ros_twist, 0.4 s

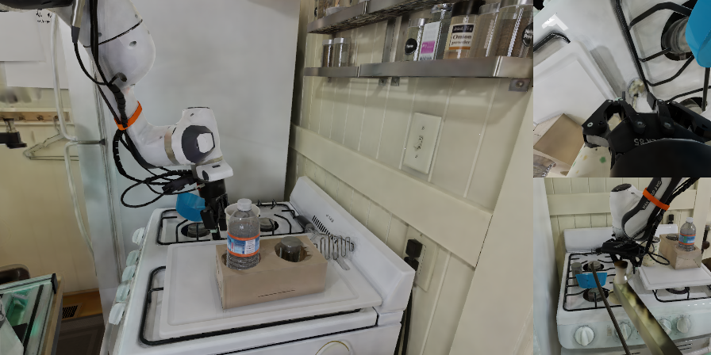R 499 165 66, 13 -13 -98, 63 78 -2, 50. Camera 258 -543 492, 45 83 -32, 89 -46 6

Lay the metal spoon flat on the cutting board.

twist: {linear: {x: 0.000, y: -0.001, z: -0.007}, angular: {x: 0.01, y: 0.00, z: 0.00}}
gripper: {position: 0.050}
